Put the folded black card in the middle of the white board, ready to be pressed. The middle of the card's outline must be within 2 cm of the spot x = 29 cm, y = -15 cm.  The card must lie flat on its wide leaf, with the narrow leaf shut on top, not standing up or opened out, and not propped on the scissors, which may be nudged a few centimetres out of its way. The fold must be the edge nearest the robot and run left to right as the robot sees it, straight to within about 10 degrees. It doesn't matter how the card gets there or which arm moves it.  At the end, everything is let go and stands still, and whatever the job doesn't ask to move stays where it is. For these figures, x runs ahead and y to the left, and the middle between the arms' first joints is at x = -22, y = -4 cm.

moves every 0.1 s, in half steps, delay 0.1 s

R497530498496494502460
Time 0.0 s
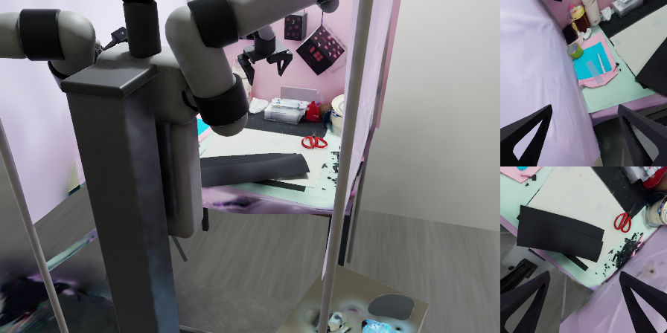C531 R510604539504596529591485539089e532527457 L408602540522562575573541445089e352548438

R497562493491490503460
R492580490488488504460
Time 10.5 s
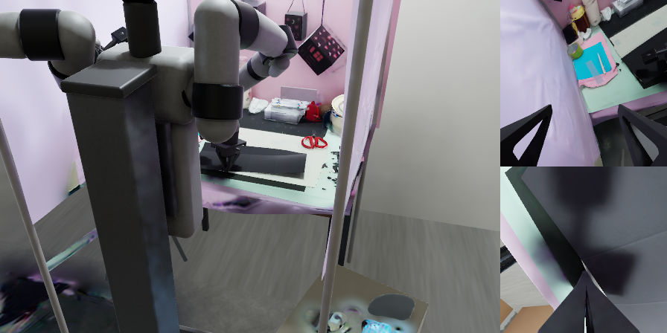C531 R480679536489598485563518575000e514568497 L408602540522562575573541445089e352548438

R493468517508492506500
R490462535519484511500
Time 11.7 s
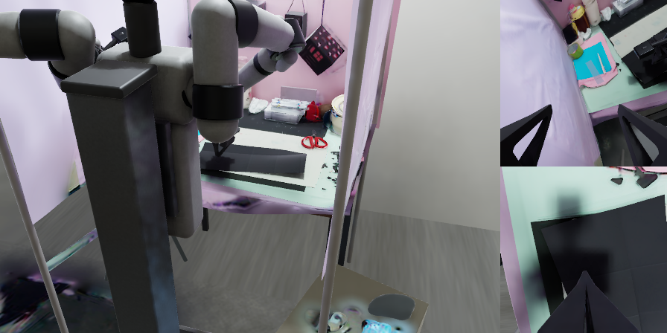C531 R472673551472596509540504592000e518565495 L408602540522562575573541445089e352548438

R502512511507494505500
R502510511507494505500
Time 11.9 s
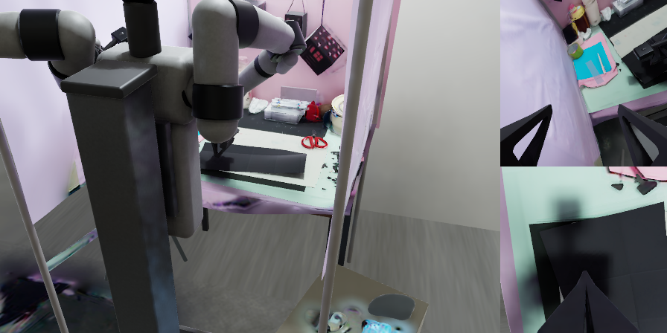C531 R472674552470595510538502592000e518566495 L408602540522562575573541445089e352548438

R500510507505494503500
R502508501
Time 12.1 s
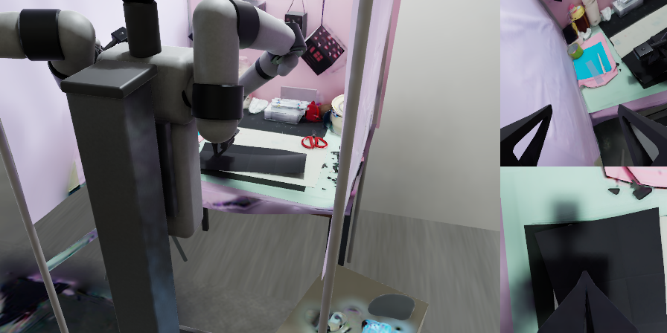C531 R471675554468594513536499593000e519567495 L408602540522562575573541445089e352548438

R503504500
hold
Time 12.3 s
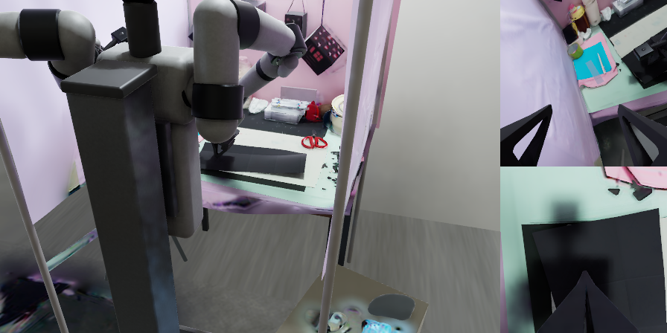C531 R472675554468594513536499593000e519567495 L408602540522562575573541445089e352548438

hold
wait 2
R501510498
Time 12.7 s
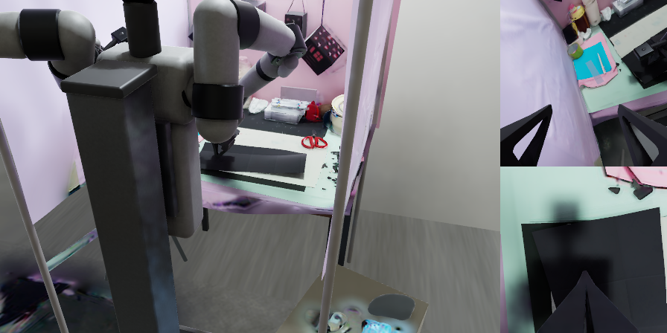C531 R472675554468594513536500593000e519567495 L408602540522562575573541445089e352548438

R501522498
R498522496
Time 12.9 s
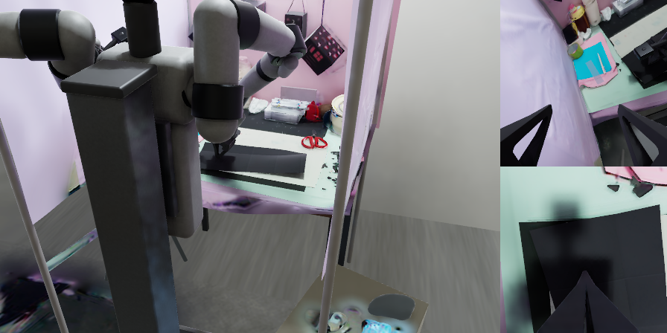C531 R473677554468594513536499593000e518568495 L408602540522562575573541445089e352548438

R495514497
R495510497
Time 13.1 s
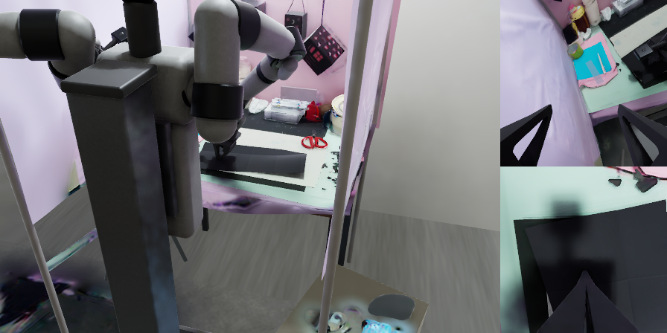C531 R473678554468594513536499593000e518569495 L408602540522562575573541445089e352548438

R496508495
R505506503
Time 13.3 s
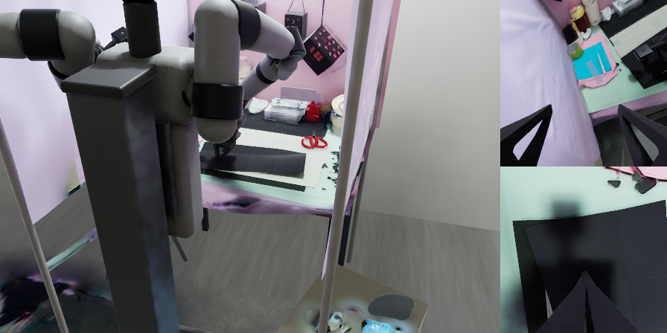C531 R473678555468594513536499593000e518569495 L408602540522562575573541445089e352548438

R515506513
R523504519
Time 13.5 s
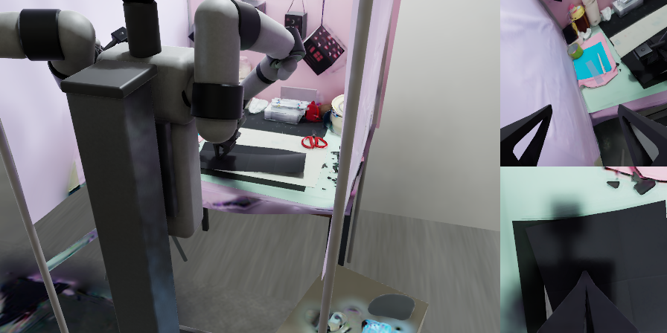C531 R473678556467594513535500594000e518569495 L408602540522562575573541445089e352548438

R528506519
R530508521
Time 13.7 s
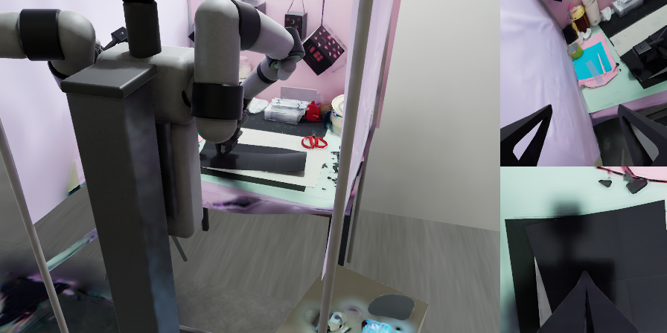C531 R475678558467594513535500594000e518570495 L408602540522562575573541445089e352548438

R530508521
R520508509
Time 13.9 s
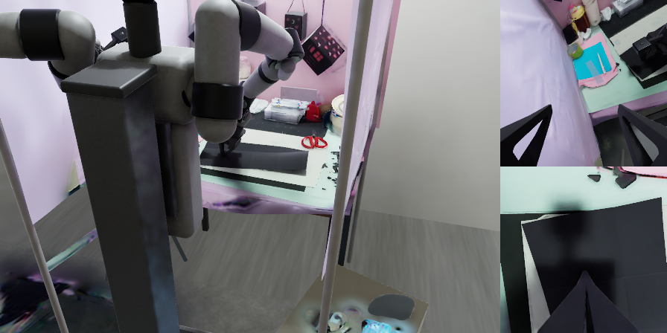C531 R478678561467593513535499594000e517570496 L408602540522562575573541445089e352548438

R518508505
R519508508
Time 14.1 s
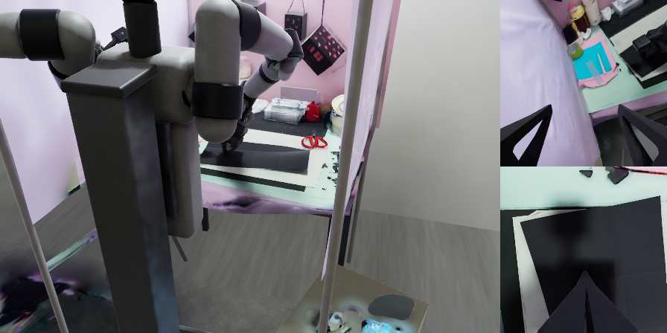C531 R478678562467593513535500594000e517570496 L408602540522562575573541445089e352548438

R522508510
R517510504
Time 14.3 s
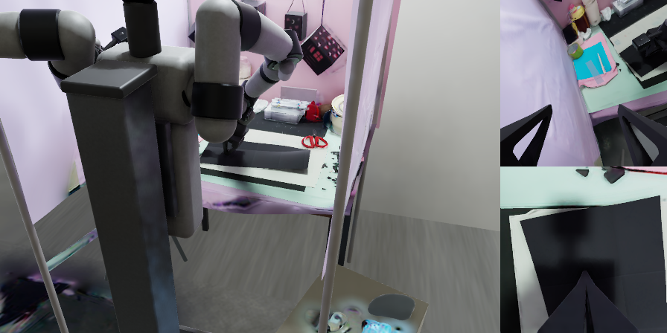C531 R480678563467593513535499594000e517571496 L408602540522562575573541445089e352548438

R513510502
R517510504
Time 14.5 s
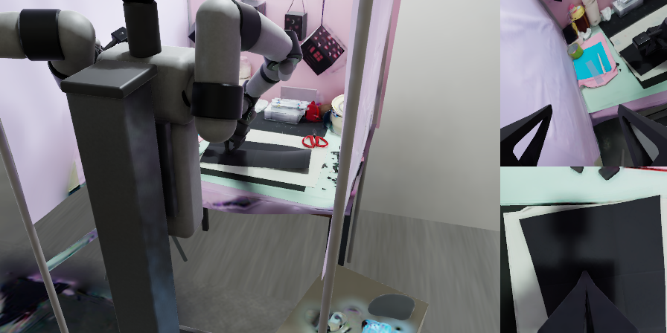C531 R480678564467593513535499594000e517571496 L408602540522562575573541445089e352548438

R518508505
R521506505
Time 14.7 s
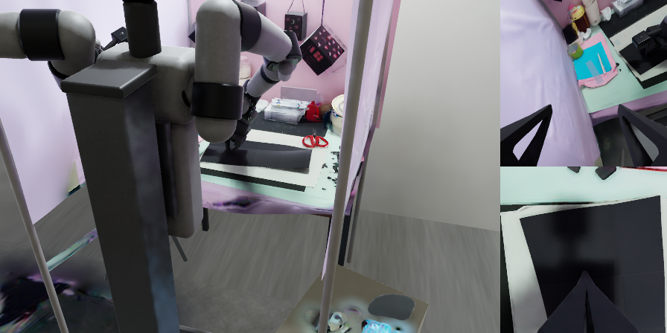C531 R481678565467593513535499594000e516571496 L408602540522562575573541445089e352548438

R518508503
R514508500
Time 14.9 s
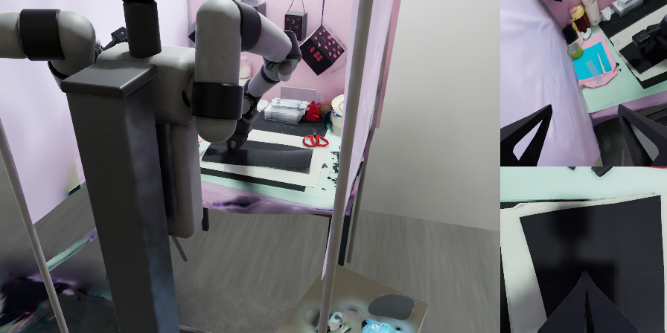C531 R483678566467593513535499594000e516571496 L408602540522562575573541445089e352548438

R507508497
R505508496
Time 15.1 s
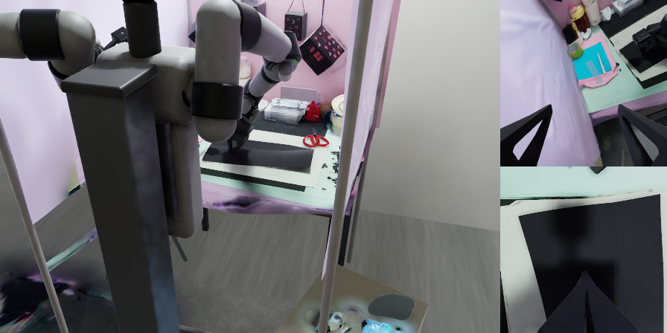C531 R483678566467593513535499594000e516572496 L408602540522562575573541445089e352548438

R505508496
R500500500500500500500
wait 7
R501468498
R502436497
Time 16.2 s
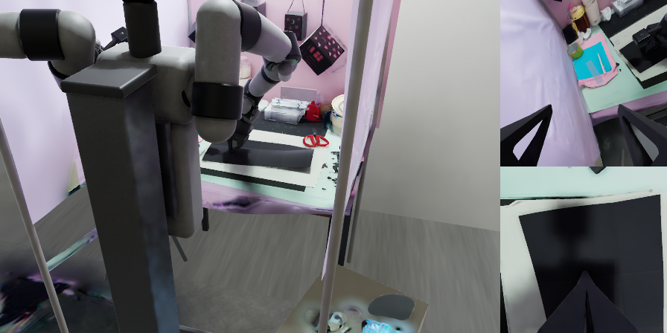C531 R483677565467594512535500594000e517570496 L408602540522562575573541445089e352548438

R508414499498516496540
R514410500497530493540
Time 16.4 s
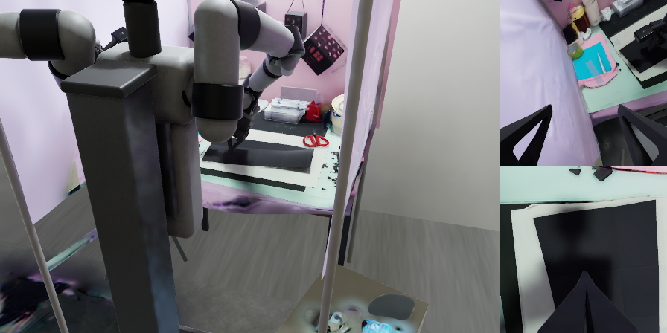C531 R484669564468594511538502592010e518565494 L408602540522562575573541445089e352548438

R513414495497534493540
R517414490497534493540
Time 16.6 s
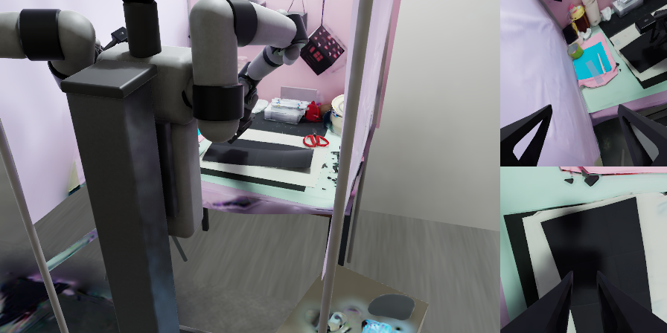C531 R484661562472595513549503587043e520558493 L408602540522562575573541445089e352548438

R524418483497536491540
R529422476497536491532
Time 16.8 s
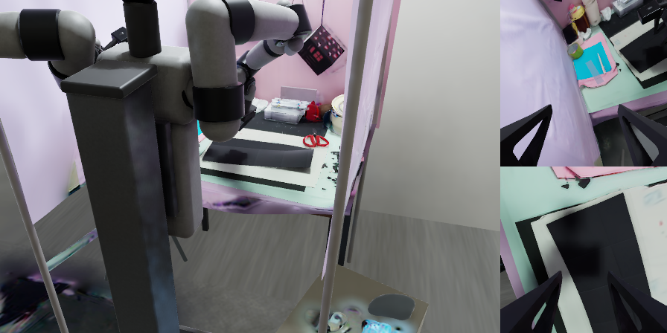C531 R486656561475596514557503582067e521554491 L408602540522562575573541445089e352548438

R534432465497534493515
R540440460497534493505
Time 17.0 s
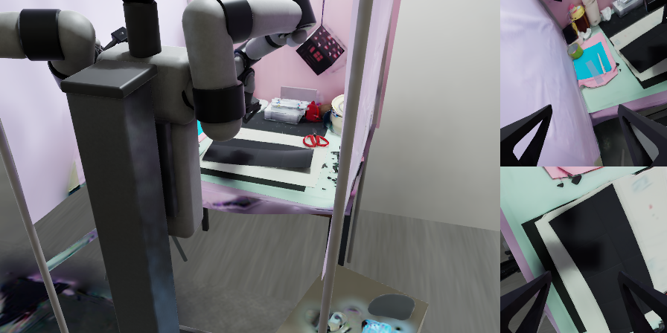C531 R489647556480597515569503572089e523548487 L408602540522562575573541445089e352548438

R529464476499522494500
R509484497501506498500
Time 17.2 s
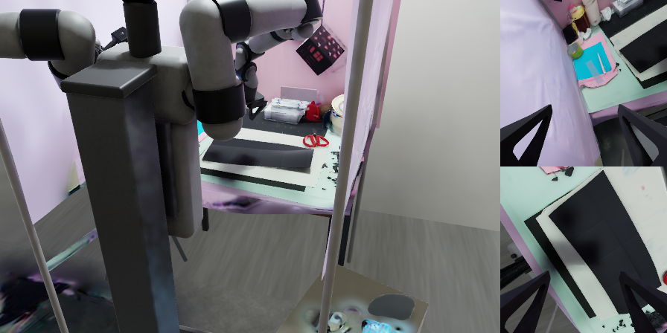C531 R494643553484597516576502565089e525546484 L408602540522562575573541445089e352548438

R498494503
R496496502
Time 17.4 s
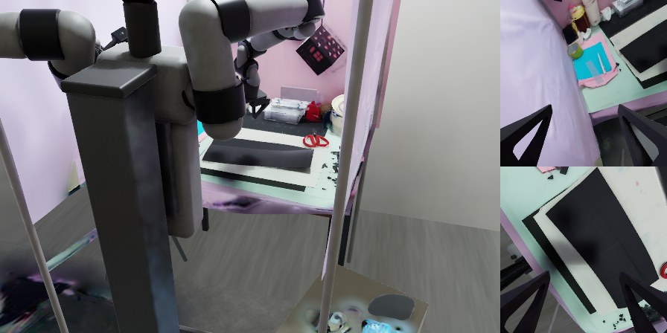C531 R493643553484597516576502565089e525545483 L408602540522562575573541445089e352548438

R497496500
R496496502
R497496500
R497496500
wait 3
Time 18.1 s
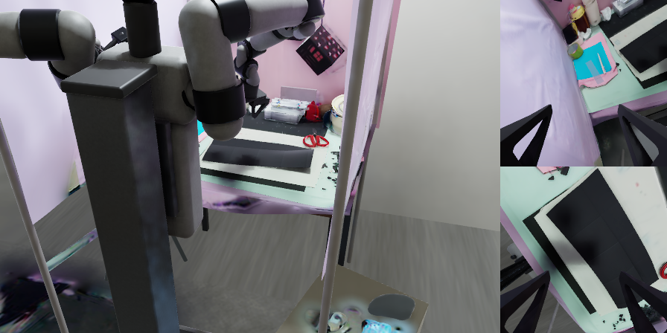C531 R493643553484597516576502565089e525545483 L408602540522562575573541445089e352548438

hold
R501528513502488501460
R503556524504476505460
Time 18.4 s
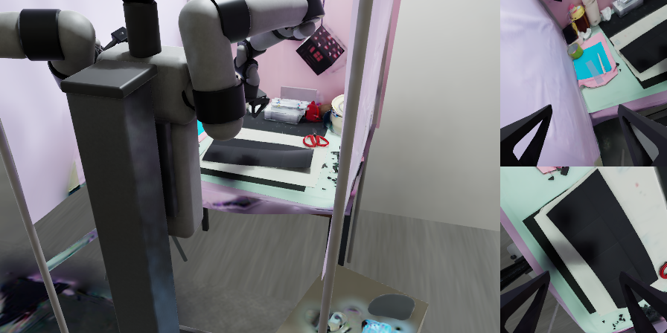C531 R493643555483597517573501568075e525546484 L408602540522562575573541445089e352548438

R505556518502480504460
R505564506498482503460
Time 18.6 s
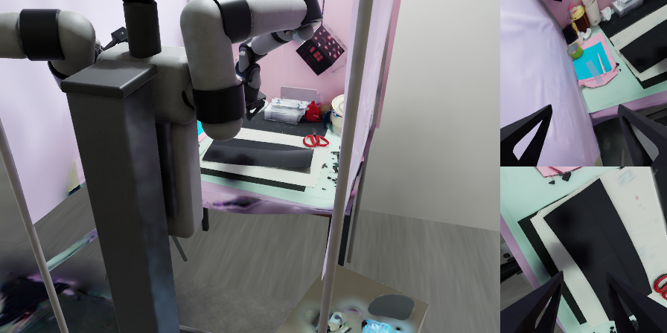C531 R494649557480597517568501573039e525549486 L408602540522562575573541445089e352548438

R501568516502474504462
R501556513502480504479
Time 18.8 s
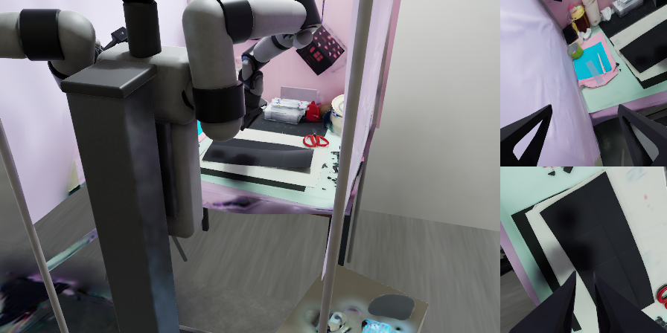C531 R494654560478596517561500579002e524552487 L408602540522562575573541445089e352548438

R500560500499480504500
R500560507504478505500
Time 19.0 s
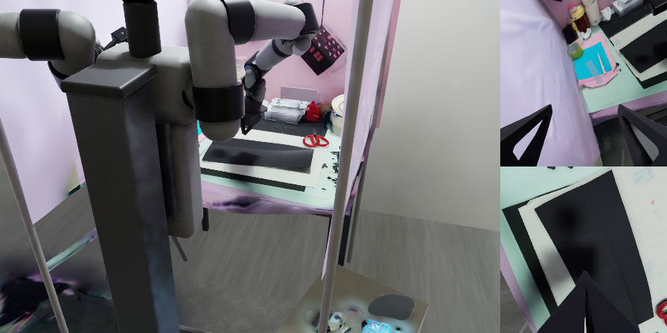C531 R494658560476596516557501582000e524555489 L408602540522562575573541445089e352548438

R504560505502480504500
R502540494498488503500
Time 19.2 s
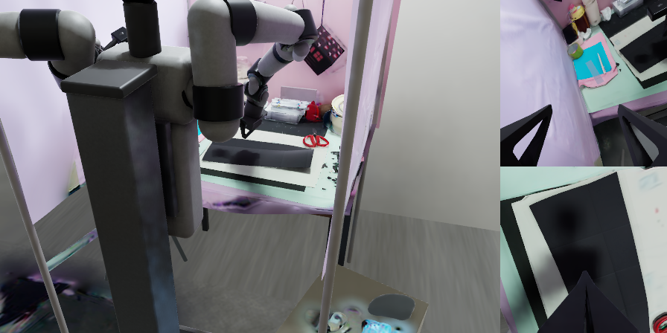C531 R494665562472595515549500587000e524560490 L408602540522562575573541445089e352548438

R498530496499490502500
R500530500502490501500
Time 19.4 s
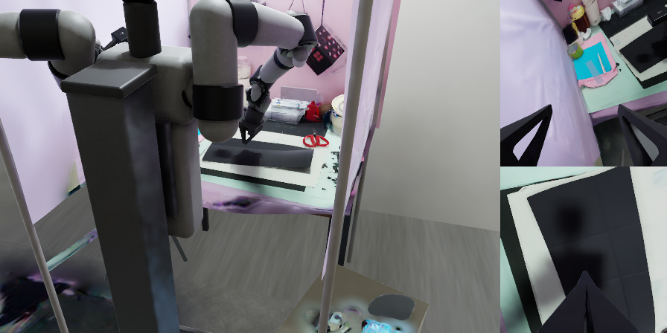C531 R494667562471595514546500589000e524562491 L408602540522562575573541445089e352548438

R501534498500490503500
R500532493499492502500
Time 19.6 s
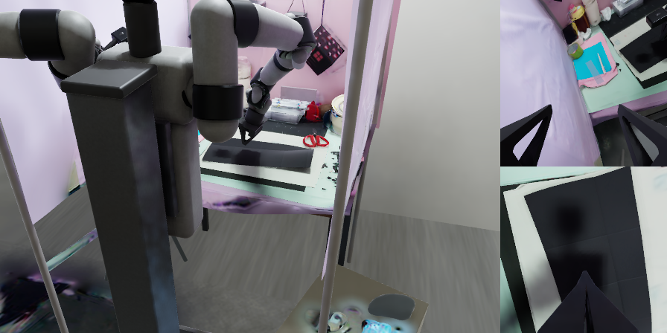C531 R494670562470594514543500590000e523564491 L408602540522562575573541445089e352548438

R501524496500492500500
R500520497500492500500
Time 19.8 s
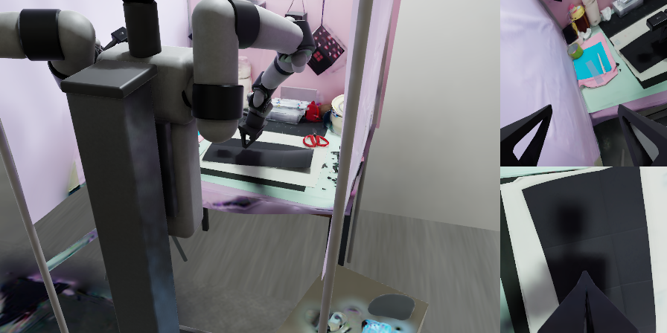C531 R494672562469594514541500591000e523565492 L408602540522562575573541445089e352548438

R501522498499494502500
R501524496499494502500
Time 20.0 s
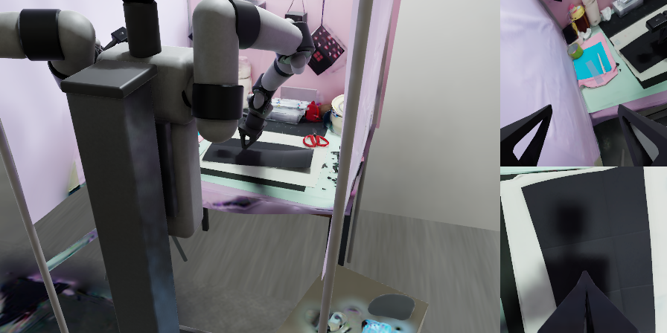C531 R494673563469594514539500592000e523566492 L408602540522562575573541445089e352548438

R501522496
R498512496
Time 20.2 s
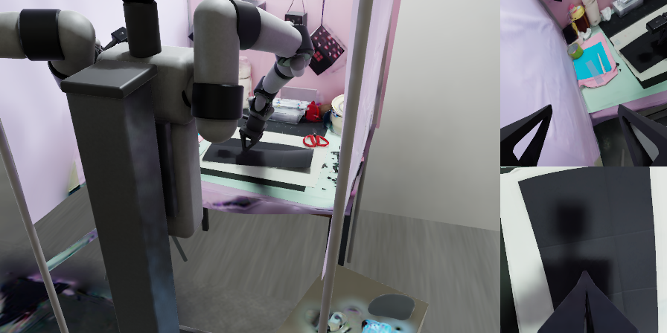C531 R494675563468594513537500593000e523567492 L408602540522562575573541445089e352548438

R500508497
R500504497
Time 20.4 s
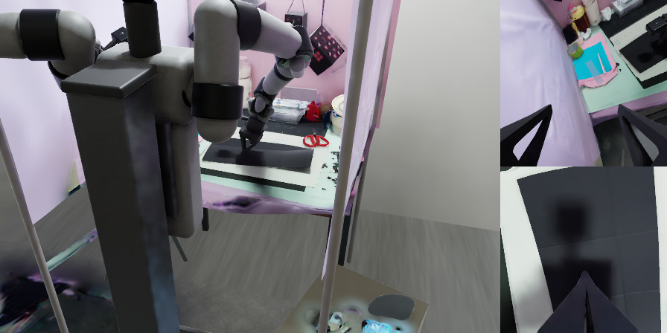C531 R494675562468594513537500593000e522568492 L408602540522562575573541445089e352548438

R501506496
R501506496
R500504497
R500504497
R501504498
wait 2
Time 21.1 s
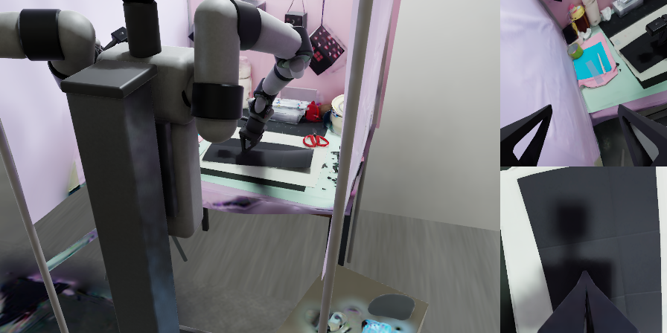C531 R494676562468594513537500593000e522568492 L408602540522562575573541445089e352548438

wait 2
R500508500
R500518500
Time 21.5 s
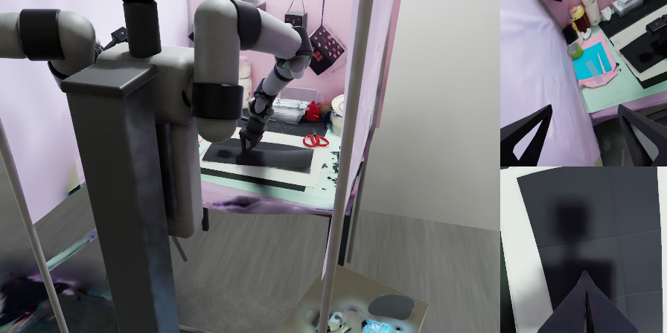C531 R494676562468594513537500593000e522569492 L408602540522562575573541445089e352548438

R498518499
R497512498
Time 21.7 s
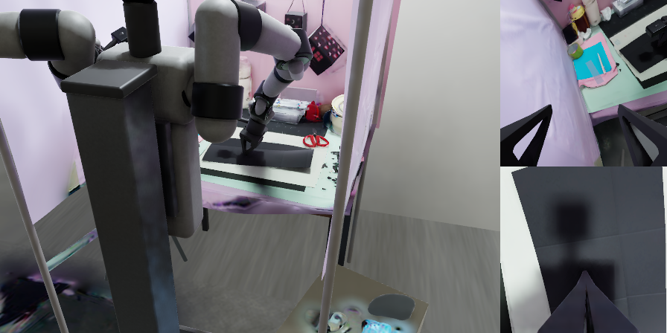C531 R495678562468594512537500593000e522570493 L408602540522562575573541445089e352548438

R498508499
R498508499
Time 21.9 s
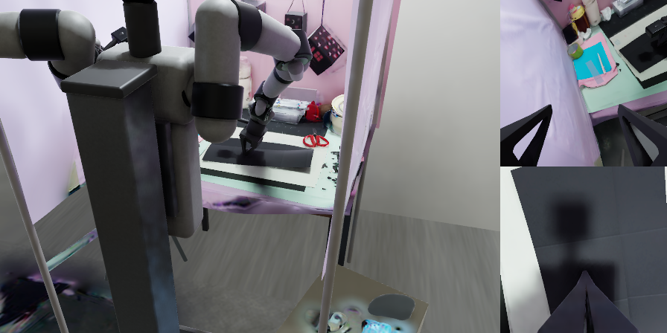C531 R494678562468594513537500593000e522570493 L408602540522562575573541445089e352548438

R508508499
R518508498
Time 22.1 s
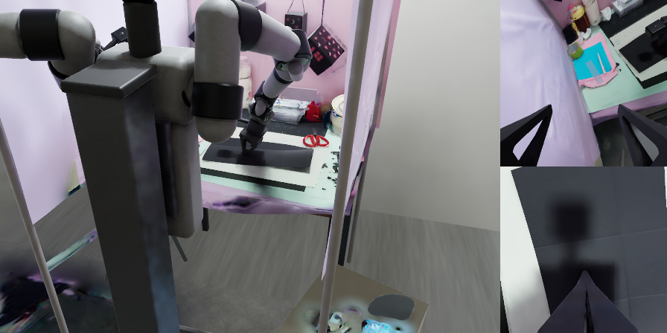C531 R494678563468594513536500593000e522570493 L408602540522562575573541445089e352548438

R519506497
R522508496
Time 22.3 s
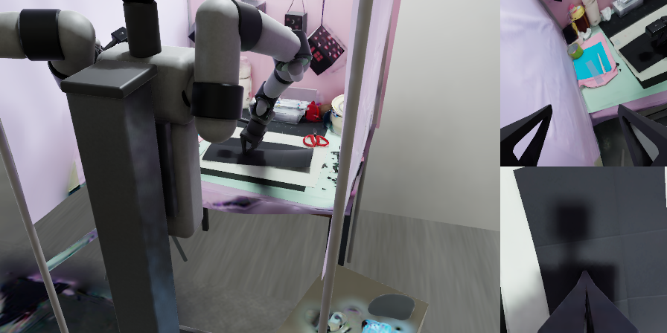C531 R495678563467593513536500593000e522570493 L408602540522562575573541445089e352548438

R528508498
R534510497
